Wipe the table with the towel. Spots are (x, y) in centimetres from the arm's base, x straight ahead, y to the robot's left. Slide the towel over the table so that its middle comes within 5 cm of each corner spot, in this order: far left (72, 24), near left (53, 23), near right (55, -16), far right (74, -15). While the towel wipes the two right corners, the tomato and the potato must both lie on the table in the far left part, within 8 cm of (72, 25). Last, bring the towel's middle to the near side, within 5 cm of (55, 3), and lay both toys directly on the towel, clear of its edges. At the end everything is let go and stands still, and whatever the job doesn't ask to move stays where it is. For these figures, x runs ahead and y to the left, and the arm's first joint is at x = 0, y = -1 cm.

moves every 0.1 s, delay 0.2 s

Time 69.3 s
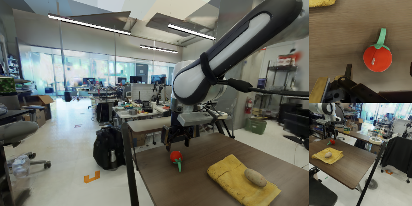C512 R530573357499600502408500461089e598454272

R493527505
R491521508
R490516509
R490511510
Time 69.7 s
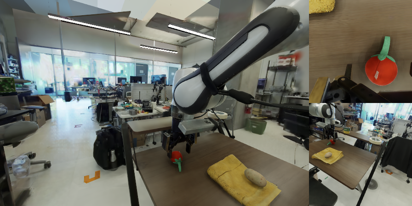C512 R531579355500600501408501462089e597457272

R490509510
R490507509502500502460
R491507509502500502460
R491508508502500502460
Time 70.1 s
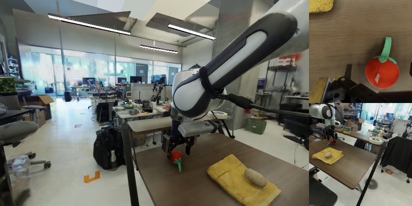C512 R531581356500600501408501462088e597458273

R491508508501500502460
R492507508501500502460
R492503508501500502460
R493499507501500502460
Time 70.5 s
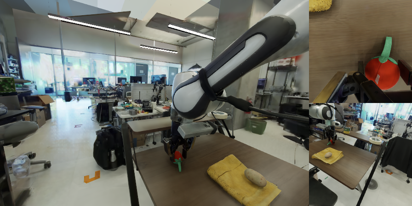C512 R531583356500600501408500462053e597460273

R495497504501500501460
R498498502500500501460
R500498500500500500460
R502498499
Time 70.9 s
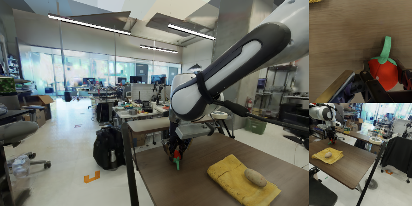C512 R529583358498600503408500462042e597463273

R502498499
R502499499
R502499499
R502499498
R502499498
R502499498
R502499498
R502499498
R502499498
R502499498
R502498498
R501498499
R501498499
R501498499
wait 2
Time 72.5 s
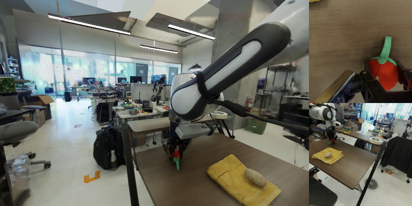C512 R529583358498600503408499462042e597463273

hold
hold
R500489501
R500477501
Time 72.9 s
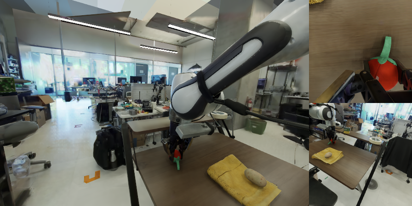C512 R529583358498600502408499462042e597462273

R505458498
R511443495
R535444483499498499490
R558451472498496498490
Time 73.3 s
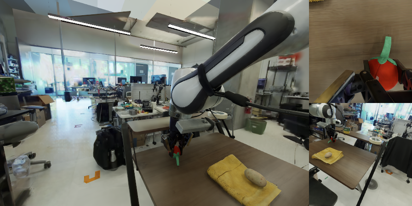C512 R528577359497600504408499462042e598457272

R579470462497495498490
R590484455497494498490
R591496450497494498490
R586501450498494499490
